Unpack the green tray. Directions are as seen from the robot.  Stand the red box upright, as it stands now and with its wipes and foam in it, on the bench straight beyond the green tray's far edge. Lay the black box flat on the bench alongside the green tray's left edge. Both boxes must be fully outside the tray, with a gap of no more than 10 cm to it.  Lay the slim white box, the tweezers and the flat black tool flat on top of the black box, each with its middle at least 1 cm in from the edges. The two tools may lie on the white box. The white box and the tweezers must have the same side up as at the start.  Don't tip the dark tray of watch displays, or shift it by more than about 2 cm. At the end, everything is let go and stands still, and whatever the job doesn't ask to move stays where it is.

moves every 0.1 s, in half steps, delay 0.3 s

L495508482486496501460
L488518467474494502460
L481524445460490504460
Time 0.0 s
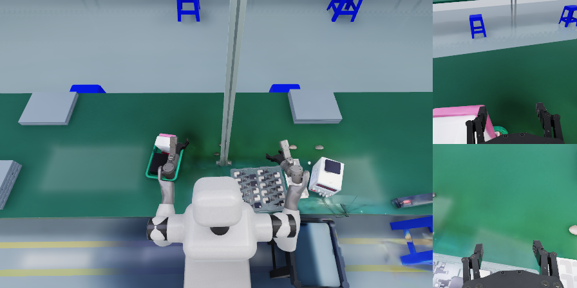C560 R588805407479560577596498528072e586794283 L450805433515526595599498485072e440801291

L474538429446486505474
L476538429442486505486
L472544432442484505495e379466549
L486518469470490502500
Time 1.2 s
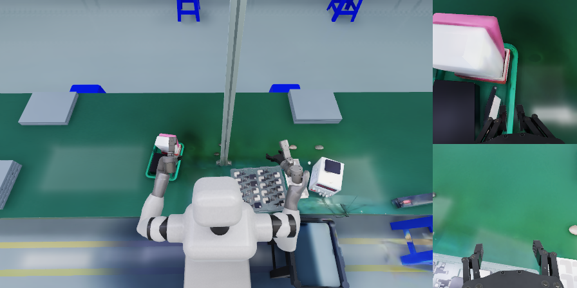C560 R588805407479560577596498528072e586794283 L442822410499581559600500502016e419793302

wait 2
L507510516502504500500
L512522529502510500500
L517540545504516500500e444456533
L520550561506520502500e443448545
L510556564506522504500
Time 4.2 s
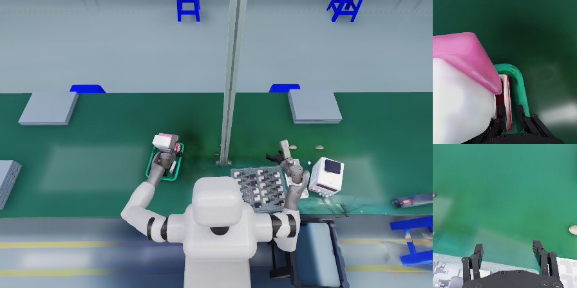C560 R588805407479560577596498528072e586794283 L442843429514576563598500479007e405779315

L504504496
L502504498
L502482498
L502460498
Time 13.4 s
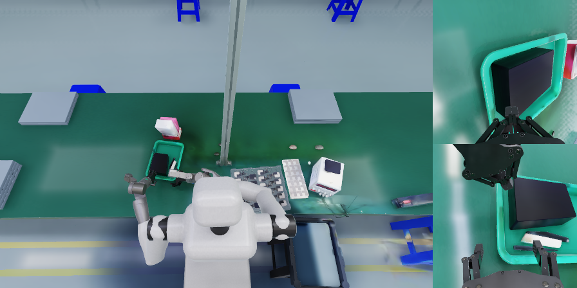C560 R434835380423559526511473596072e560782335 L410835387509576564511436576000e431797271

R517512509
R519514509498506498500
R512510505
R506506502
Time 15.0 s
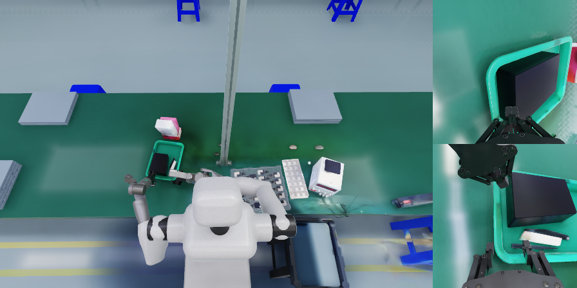C560 R433839381424559526513474596037e557777339 L408841387508576564510435576000e431797272

R484528493 L507502544514500499500
R492526494 L509504558522500497500
R498516496500500500463 L512506561522500495500
R500508496500500500463 L512506561522500495500
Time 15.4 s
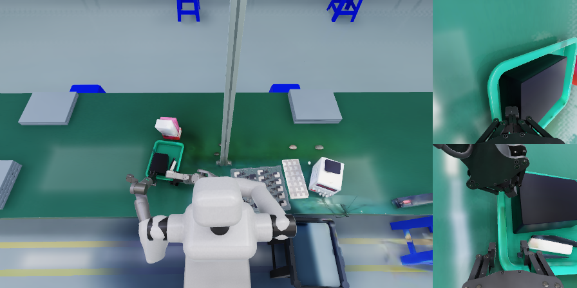C560 R429844381424559526513474596036e552778338 L409843392508573567510432573000e431798274

R500502496500500500476 L512506563524500497500
R500502496500500500487 L512508563522500497500
R500502496500500500487 L511506547514500497500
R498502496500500500487 L508504534506500498500
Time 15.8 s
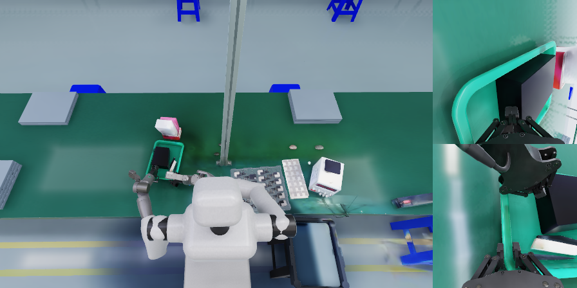C560 R428846381424559526513474596013e550778338 L410844404509562578509422562000e432799278

L506502528504500498500
L504500526506500498500
L501492518506500500514
R500502496 L503486512506500500506
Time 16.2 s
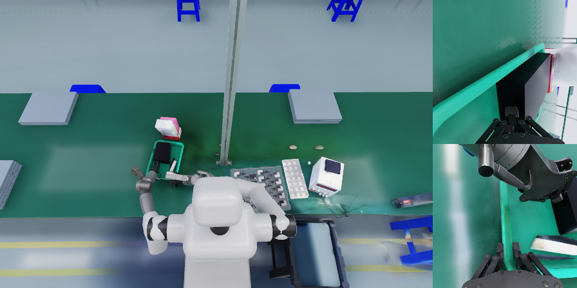C560 R428846381424559526513474596013e550778337 L412845412510555583507416554000e433799283

R500502496 L504478506510500499515
R498502492 L502474502516500497512
R497502490 L502478500518500497525
R497502490 L502480502520500497519
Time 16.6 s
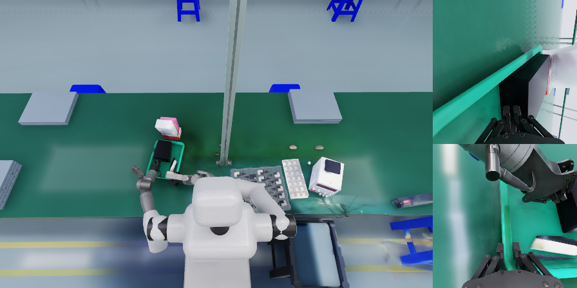C560 R429846382424559528514473595013e550778337 L412844415511551585507414551006e433799284

R497502490 L502482506522500497521
R497502488 L505484510522500497512
R497502490 L505484512524500497507
R497502490 L507482514528502494500
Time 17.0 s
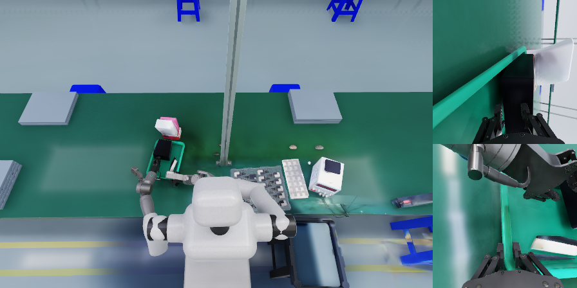C560 R429846382424559528514473595013e550778337 L412840415511540591506408539031e433799282

R497502490 L507484516530502494500
R498502492 L503486518530500496500
R498502492 L503494512516500497500
R498502492 L502494504500500500519
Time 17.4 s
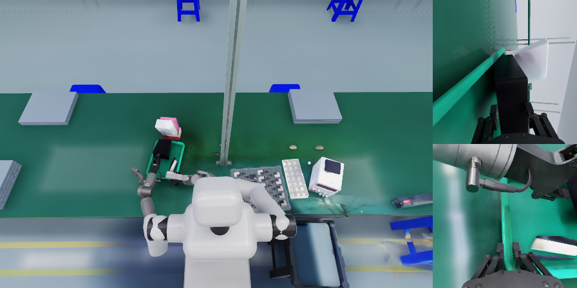C560 R429846382424559527513473595013e550778337 L412834418513517598503402517041e433799282

R498502494 L502490502496500500519
R498502494 L502486500498500500512
R498502494 L500486498
R500502496 L500486498498500500500
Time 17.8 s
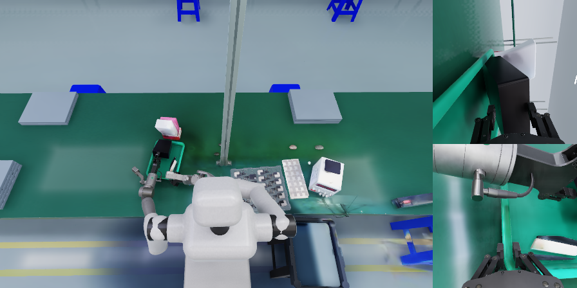C560 R429846381424559527513473595013e550778337 L413832419513512599502401511058e433799283

L500486498
L502488498498500500500
L502494498
hold
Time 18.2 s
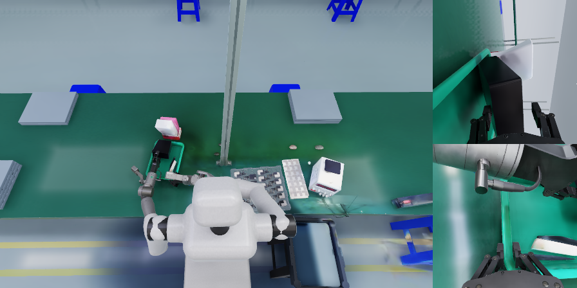C560 R428846381424559527513473596013e550778337 L412830419512513598502401513060e433799282

hold
hold
L503510514484500501500
L504520530472500502500
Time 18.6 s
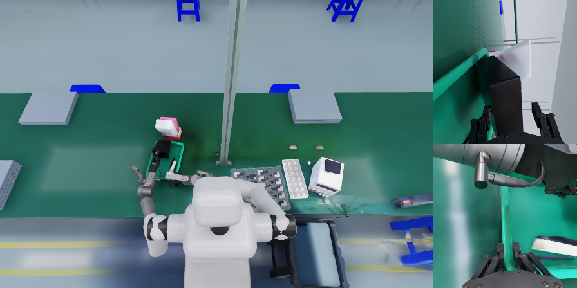C560 R428846381424559527513473596013e550778337 L413829418512514598503401513060e433799282

L504510538474500504500
L504510536474500504500
R500502500498500500523 L503510520484500503460
R500502500498500500523 L500506508496500502460
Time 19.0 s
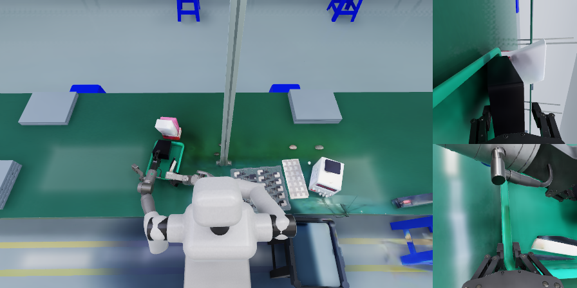C560 R428846381424559527513474596013e550778337 L413834422512530595504405530060e433799285

R500500502500500500518 L500508500498500500460
R501492512 L498502502500500500460
R509472514 L500480496500500500460
R517454511 L499460490500500500460
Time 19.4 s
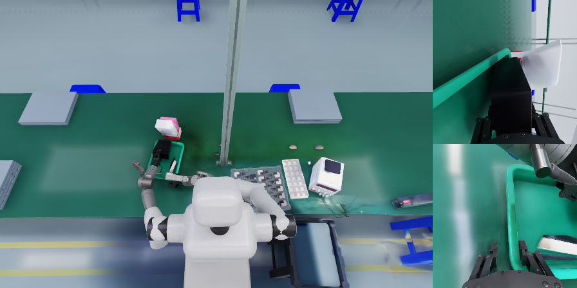C560 R428847379424560524512475596034e551778337 L414836424512537592505407537045e433799289

R519446509 L499444486
R518444507 L499444486
R510464507 L500466492
R502484508 L500486498
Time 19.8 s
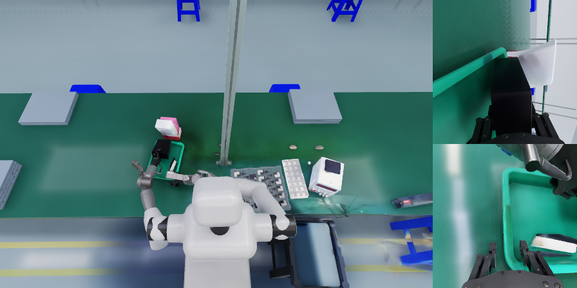C560 R431841379424560525512475596034e554778339 L413830422512538592504407538045e434799287

R500496506
R500496506
R500496506
R500498504
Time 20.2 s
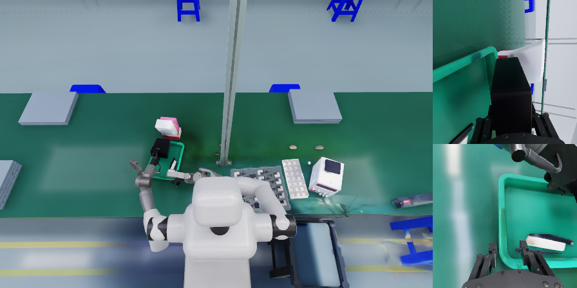C560 R432837380424560525512475596034e557777340 L413826421512537592505407537045e434800286

hold
hold
R518492499500502500537 L480500493
R538488498500506500537 L459500484
R564480494500510500525 L424502470
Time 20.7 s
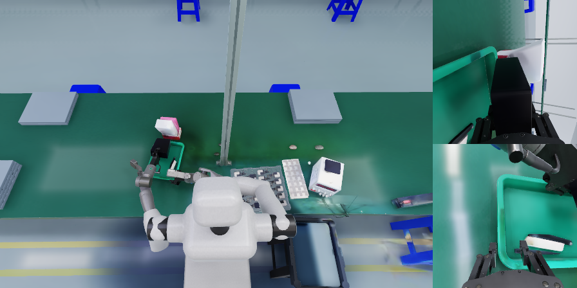C560 R432836380424559526512474596034e559777340 L413826421512537592505407537045e433799285

R579476487500512500507 L406502463
R587472485500514500500 L391502458
R585472483498514500500 L393502458
R585472483498512502500 L394502460
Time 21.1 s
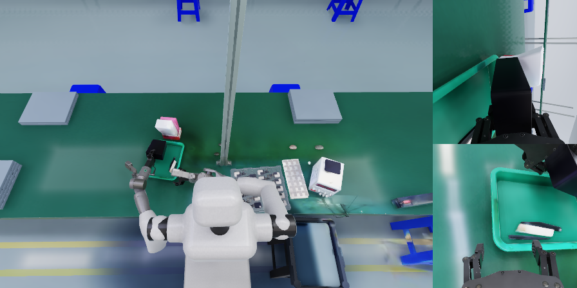C560 R444832380426559532519473594071e569777338 L402825416513537592504407537045e428798284

R587470485498514502500 L394502460
R589472487498514500500 L406516463
R585472485500514500500 L416530467
R569480488500510500500 L453550481
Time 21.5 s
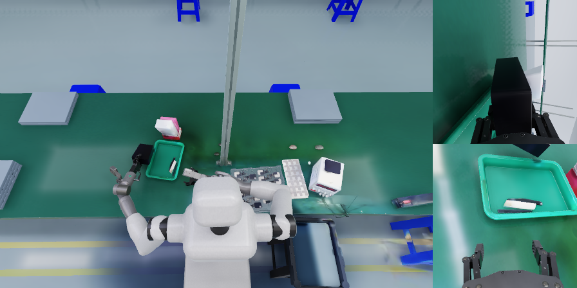C560 R462826379430560539529474592071e586777333 L381825408513537592505407537045e418794283

R549486487498506500500 L480556495
R526492494 L500542500
R508498496 L498522500
R500502496 L496504504500500502514
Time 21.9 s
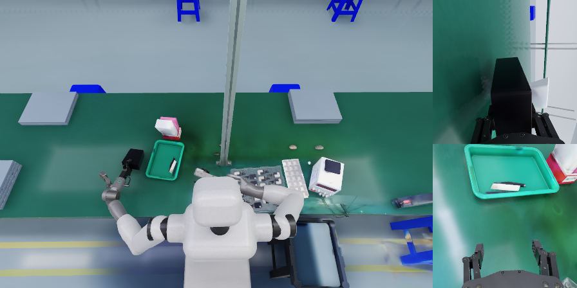C560 R476821377433560544536474590071e598776328 L371834404512537592505407537045e412791284

R500502496 L496504504498500502514
R500502496 L496506502494500502526
R500502496 L498508500492500500517
L498510492488500503510
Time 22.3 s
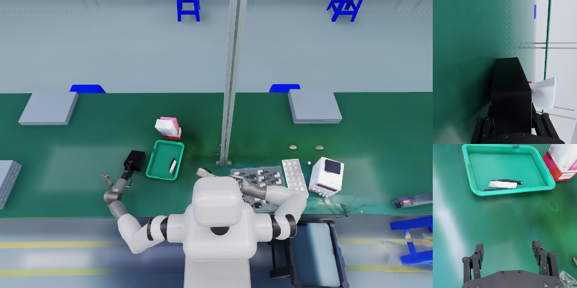C560 R477821377433560545536474589071e600775326 L371837404512537592505407537055e412791285

L495516482482500503500
L493516474480500503500
L492512472482500503500
L492504470486500503500
